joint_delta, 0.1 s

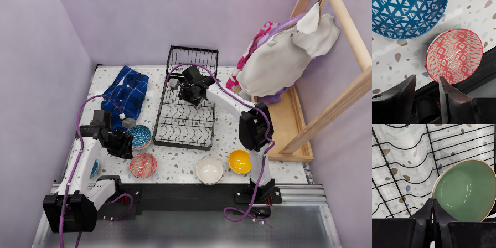R joints 35 119 103 -42 -3 -37, 416 -15 115, 39 36 -85, 90 -33 27, 3. L joints 2 56 44 -65 23 20, 145 255 106, 22 -37 -90, -39 -88 27, 35. Camera -178 4 944, 49 0 -87, 0 -100 0

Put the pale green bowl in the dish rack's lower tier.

R505502519525492487497 L500500500500500500501
